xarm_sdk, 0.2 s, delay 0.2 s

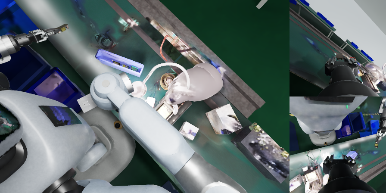R 249 22 252, 0 26 -97, 25 94 25, 44. L 263 420 215, 92 -12 -37, 14 -79 60, 41. Camera 247 -193 1010, 13 14 -98, 74 -68 0
right.set_servo_cartesian([248.8, 22.0, 252.5, 165.4, -3.7, 166.2])
right.set_gripper_position(366)
left.set_servo_cartesian([262.5, 420.1, 215.1, 121.9, -45.2, 59.0])
left.set_gripper_position(335)

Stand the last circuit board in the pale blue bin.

right.set_servo_cartesian([234.9, -26.6, 251.6, 164.5, -10.7, 157.6])
right.set_gripper_position(374)
left.set_servo_cartesian([271.6, 385.7, 234.8, 129.0, -37.2, 53.1])
left.set_gripper_position(126)
